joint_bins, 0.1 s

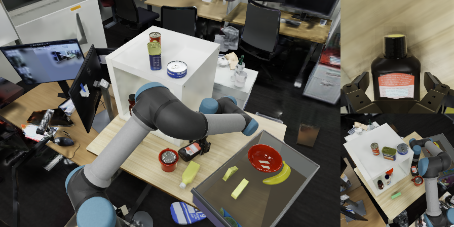R joints -209 -39 68 68 89 -179, 543 -137 21, -10 8 -99, -49 -87 -2, 83. Camera -135 -339 975, 62 32 -71, 46 -89 0

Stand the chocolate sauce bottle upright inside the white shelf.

128 128 128 128 128 128 249
